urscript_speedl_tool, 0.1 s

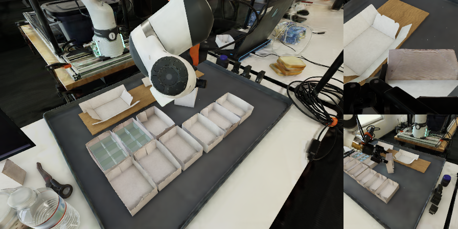R 60 367 531, 19 57 80, 97 0 -23, 88. Camera 469, 0 72 70, 100 -1 0

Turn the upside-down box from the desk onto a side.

speedl(in_tool([0.017, -0.001, -0.010, 0.00, 0.00, 0.00]), a=5)
rq_move(0)
